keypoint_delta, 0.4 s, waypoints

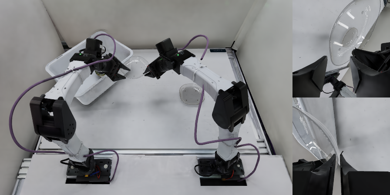R -13 656 532, -46 76 46, 53 65 -54, 3. L -117 641 525, 50 73 46, 54 -69 49, 43. Camera 856, -2 86 51, 100 2 0

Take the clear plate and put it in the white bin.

R500500500503504497498498502 L501514502499504500493507492
